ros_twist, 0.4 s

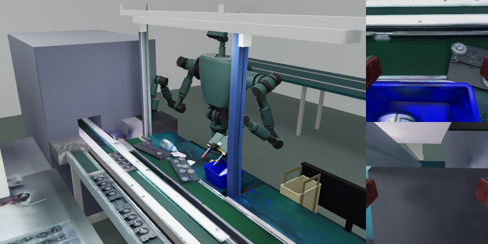R 323 -408 105, 28 1 -96, 3 -100 0, 86. L 406 416 129, 79 -1 -61, -1 -100 1, 86. Camera 1325 1549 863, -52 -78 -34, -83 55 0

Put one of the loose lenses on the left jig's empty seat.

right_twist: {linear: {x: 0.002, y: -0.004, z: 0.004}, angular: {x: 0.00, y: 0.00, z: 0.00}}
right_gripper: {position: 0.086}
left_twist: {linear: {x: 0.051, y: -0.037, z: -0.016}, angular: {x: -0.03, y: 0.23, z: 0.11}}
left_gripper: {position: 0.053}
